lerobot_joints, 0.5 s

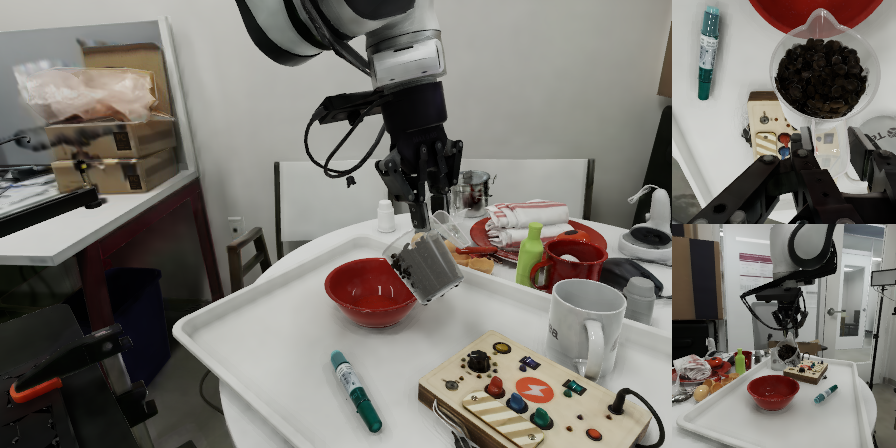R joints 19 26 -21 -123 -9 146 102, 568 -53 204, -1 -21 -98, 100 -7 1, 26. Camera 167 -362 412, 58 72 -38, 76 -65 -7
{"j1.pos": 19.1, "j2.pos": 25.8, "j3.pos": -21.2, "j4.pos": -122.6, "j5.pos": -8.5, "j6.pos": 146.2, "j7.pos": 101.7, "grip.pos": 32}

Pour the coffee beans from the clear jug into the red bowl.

{"j1.pos": 35.1, "j2.pos": 34.2, "j3.pos": -28.0, "j4.pos": -115.7, "j5.pos": -24.9, "j6.pos": 135.0, "j7.pos": 124.8, "grip.pos": 0}
